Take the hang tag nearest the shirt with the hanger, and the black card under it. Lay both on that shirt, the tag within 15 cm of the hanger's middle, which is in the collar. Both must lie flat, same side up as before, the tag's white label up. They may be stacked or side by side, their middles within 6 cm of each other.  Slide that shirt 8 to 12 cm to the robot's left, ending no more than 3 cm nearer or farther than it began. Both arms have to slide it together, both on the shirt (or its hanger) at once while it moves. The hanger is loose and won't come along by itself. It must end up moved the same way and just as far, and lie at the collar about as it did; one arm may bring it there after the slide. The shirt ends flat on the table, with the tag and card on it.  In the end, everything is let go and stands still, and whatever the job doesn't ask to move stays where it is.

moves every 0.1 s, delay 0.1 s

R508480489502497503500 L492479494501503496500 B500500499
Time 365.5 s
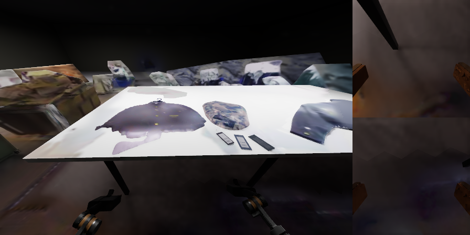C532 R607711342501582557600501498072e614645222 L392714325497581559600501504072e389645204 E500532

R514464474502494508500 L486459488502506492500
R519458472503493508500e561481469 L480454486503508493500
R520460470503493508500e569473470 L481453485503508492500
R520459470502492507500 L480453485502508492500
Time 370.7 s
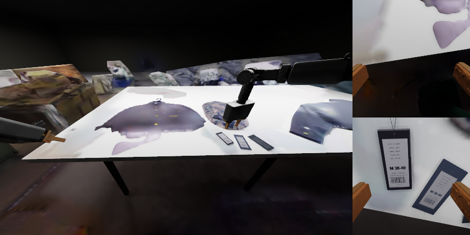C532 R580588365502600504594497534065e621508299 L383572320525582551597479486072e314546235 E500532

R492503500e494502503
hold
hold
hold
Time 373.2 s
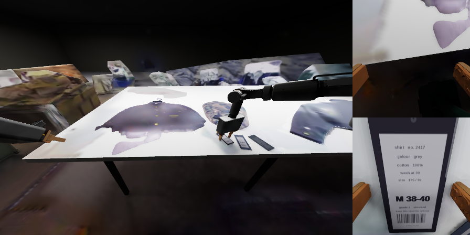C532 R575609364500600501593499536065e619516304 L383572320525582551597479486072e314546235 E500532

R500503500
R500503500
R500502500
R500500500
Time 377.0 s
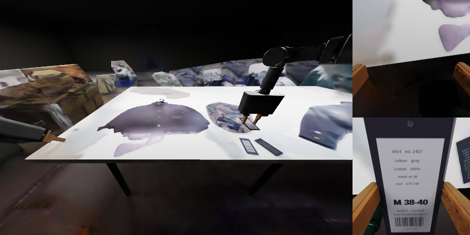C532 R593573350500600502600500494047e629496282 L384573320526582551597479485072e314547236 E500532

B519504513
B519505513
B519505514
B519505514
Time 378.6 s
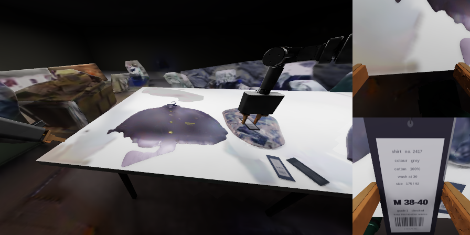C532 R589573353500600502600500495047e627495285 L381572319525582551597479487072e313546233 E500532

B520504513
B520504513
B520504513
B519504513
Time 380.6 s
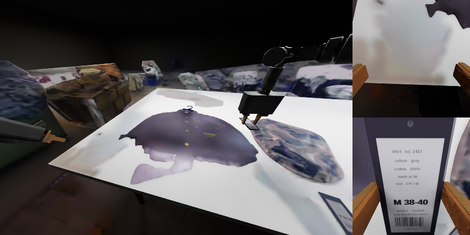C532 R591574352500600502600500495047e628497285 L383574320525582551597479486072e315548235 E500532

B520504513
B519504513
B519504513
B519504513
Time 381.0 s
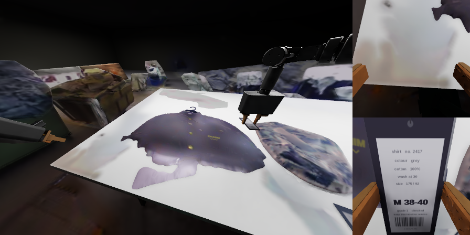C534 R594579351500600502600500495047e631501283 L386578317525582551597479486072e317552232 E500532

B519504514
B519504514
B520504514
B520504513
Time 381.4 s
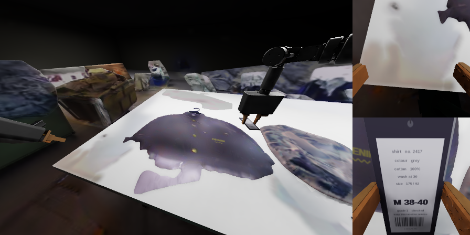C532 R590573350500600502600500494047e626495282 L382572320526582551597479485072e312546236 E500532

B520504513
B520504513
B519504513
B519504514
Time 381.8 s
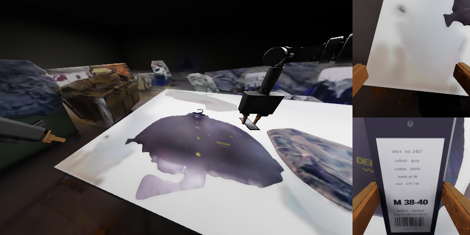C532 R589574349500600502600500495047e626496282 L381573316525582551597479486072e313547231 E500532

B519504514
B519504514
B520504513
B520504513
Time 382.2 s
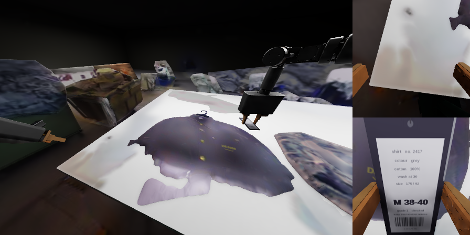C532 R591572354500600502600500494047e628495286 L383572322526582551597479486072e314546238 E500532

B520504513
B519504513
B519504514
B519504513
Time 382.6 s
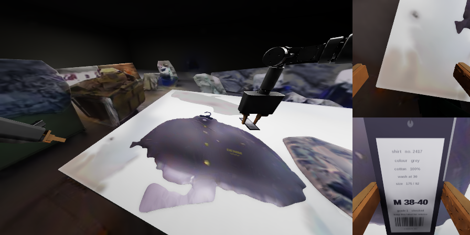C532 R592572352500600502600500495047e629494285 L384571319525582551597479486072e315545234 E500532

B519504513
B520504513
B520504513
B520504514
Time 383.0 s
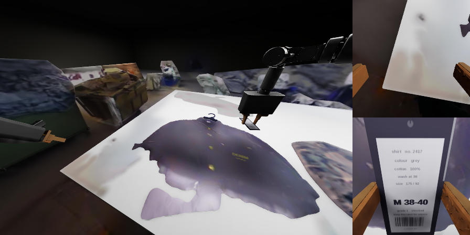C533 R589572351500600502600500494047e626494283 L381572320526582551597479486072e312545235 E500532

B519504514
B519504513
B519503513
B519503513
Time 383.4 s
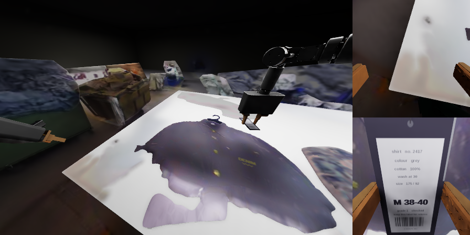C531 R585573355500600502600500495047e622495288 L377572321525582551597479487072e309546236 E500532

B520503513
B520504514
B520504513
B520504514
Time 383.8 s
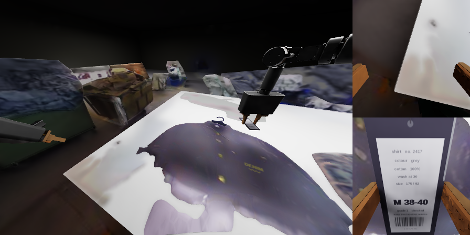C533 R596572352500600502600500495047e633494284 L388571319525582551597479486072e320545234 E500532

B519504514
B519504513
B519504513
B519504513
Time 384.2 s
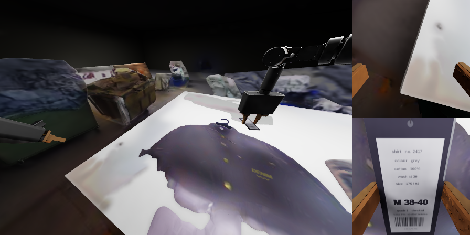C532 R593570354500600502600500495047e630492286 L385570321525582551597479486072e317543236 E500532

B520503514
B520503514
B520503514
B520504513
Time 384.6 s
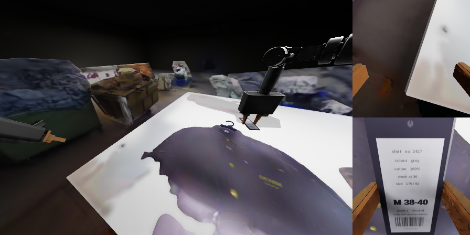C532 R590573353500600502600500495047e627495286 L382572320525582551597479487072e314546235 E500532

B515503509
B510502506
B505501503
hold
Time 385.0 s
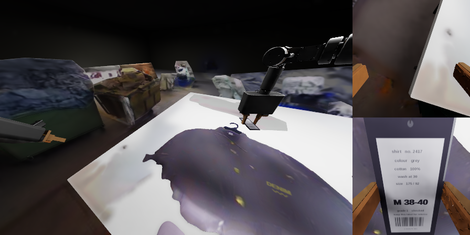C532 R591572353500600502600500495047e627494285 L382571321525582551597479486072e314545236 E500532

hold
hold
R497508502500503499500e497502503
R490526504500509499500e491506509
R483546505500515500500e486510515
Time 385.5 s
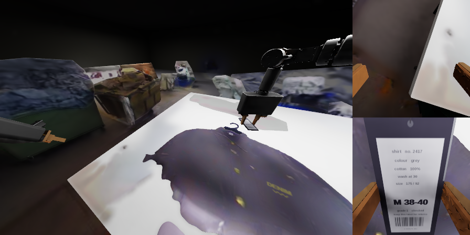C532 R589575354501600502600499490047e626495287 L382571321525582551597479486072e314545236 E500532

R479558504499520500500e482514519
R479562500499520500500e481516520
R483554497499517500500e484514516
R490533497499511500500e490510510
